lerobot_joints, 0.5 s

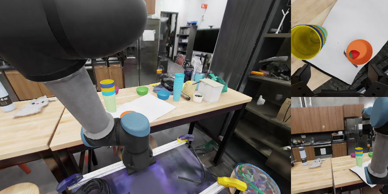R joints -204 -113 105 -82 -91 18, 346 -10 345, -2 -2 -100, -66 -75 3, 85. Camera -360 127 520, 79 -38 -48, -43 -90 0
{"j1.pos": -203.6, "j2.pos": -112.9, "j3.pos": 104.9, "j4.pos": -81.5, "j5.pos": -91.2, "j6.pos": 18.0, "grip.pos": 100}

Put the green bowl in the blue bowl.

{"j1.pos": -205.1, "j2.pos": -93.0, "j3.pos": 102.8, "j4.pos": -97.7, "j5.pos": -96.2, "j6.pos": 16.5, "grip.pos": 69}
